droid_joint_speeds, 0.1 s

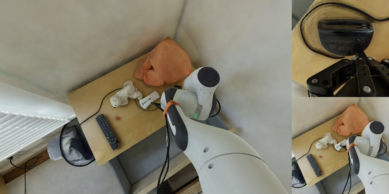R joints -18 35 -14 -105 12 149 5, 589 -360 60, 13 -12 -98, 68 73 0, 0. Camera 490 -70 750, 24 -13 -96, -47 -88 0

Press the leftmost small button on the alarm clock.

[0.00, 0.00, 0.00, 0.01, -0.01, -0.01, 0.01, 1.00]
